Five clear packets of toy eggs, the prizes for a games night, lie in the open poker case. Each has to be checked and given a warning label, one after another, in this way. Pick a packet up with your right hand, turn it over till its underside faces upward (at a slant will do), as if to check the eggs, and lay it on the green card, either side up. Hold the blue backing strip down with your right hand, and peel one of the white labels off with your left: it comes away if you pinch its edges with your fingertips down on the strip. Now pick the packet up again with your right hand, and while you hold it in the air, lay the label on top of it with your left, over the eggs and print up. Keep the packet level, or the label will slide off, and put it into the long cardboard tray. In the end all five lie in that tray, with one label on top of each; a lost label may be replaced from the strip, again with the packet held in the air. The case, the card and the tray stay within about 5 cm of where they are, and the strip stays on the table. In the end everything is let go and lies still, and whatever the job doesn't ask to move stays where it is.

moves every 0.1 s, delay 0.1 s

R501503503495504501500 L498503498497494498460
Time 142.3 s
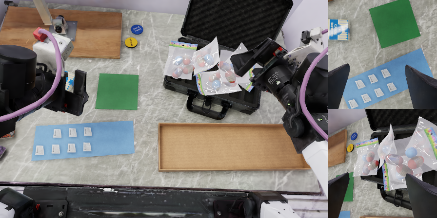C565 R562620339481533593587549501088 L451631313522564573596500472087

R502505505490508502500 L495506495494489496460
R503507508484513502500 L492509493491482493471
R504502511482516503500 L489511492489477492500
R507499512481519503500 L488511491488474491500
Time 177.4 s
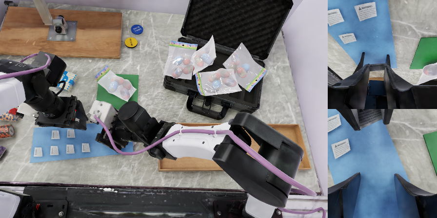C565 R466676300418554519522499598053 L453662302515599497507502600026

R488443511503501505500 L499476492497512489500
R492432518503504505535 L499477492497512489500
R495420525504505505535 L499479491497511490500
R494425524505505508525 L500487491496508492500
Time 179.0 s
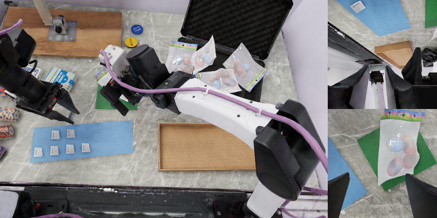C565 R477657328432566533545502589087 L451644300537592488536498593026

R500482523504502503500 L501495495495504495500
R496475523506502505500 L500495495495503495500
R496473523507502506500 L500495496496502495500
R495474524507502506500 L500494497496502495500
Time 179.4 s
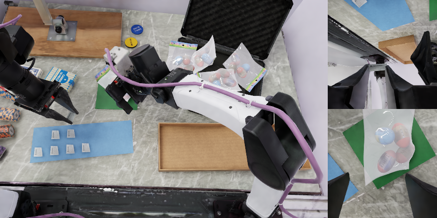C565 R480663331436570532548503588087 L451641300539591484541498591026

R496476523507502506500 L500495498496502495500
R495475523507502506500 L500496498496502495500
R494474523508502506500 L500496498496501495500
R493473523508501507500 L500496497496501495500
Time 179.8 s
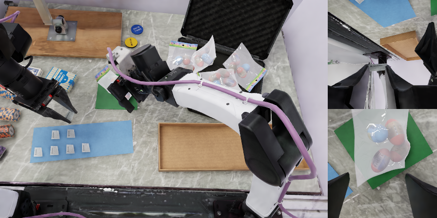C565 R482665332439572533550503587087 L451640299541589483544497590026

R492473523508501507500 L500496498496501496500
R491470522508501508500 L500497498496501496500
R489467521509500508500 L501499499496500497500
R488464520509500508500 L501500499496499497500
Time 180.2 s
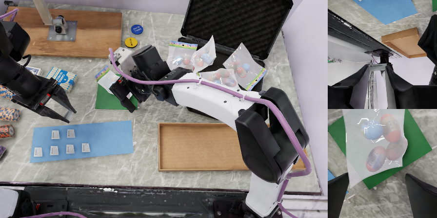C565 R483668333440573533551503586087 L451638299543589482545496589025

R488464520509500508500 L501500499496498497500
R488464519509500508500 L501500499496498498500
R489466518509500508500 L500501499496499498500
R491470516508500507500
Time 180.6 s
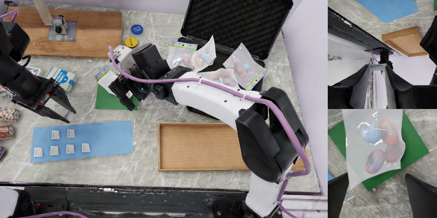C565 R482666335439572534551503586087 L451638299544588480545498589025

R493475512507500506500
R495481507505499505500
R496485503504499503500
R497487501502499503500
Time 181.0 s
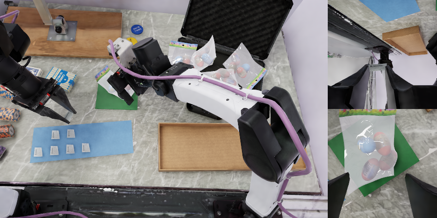C565 R480662338437568538551500586087 L451639299545587479545499590025

R498489499
R498491499
R499495499
hold
